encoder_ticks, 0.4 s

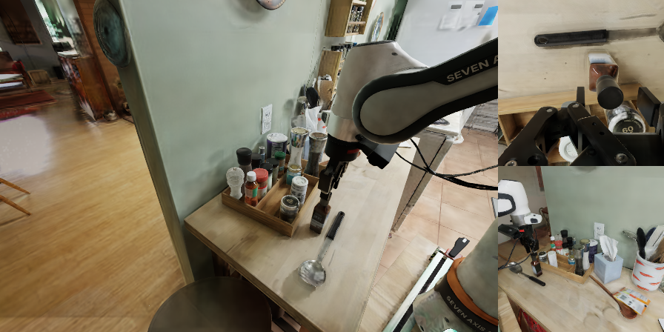R joints 4 -36 5 -163 5 129 -9, 328 54 159, 1 0 -100, -23 97 0, 57. Camera 105 481 533, 67 -48 -57, -58 -81 0
2097,1643,2107,195,2104,3519,1944,57

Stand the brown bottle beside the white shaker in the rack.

2097,1674,2112,190,2103,3550,1949,57
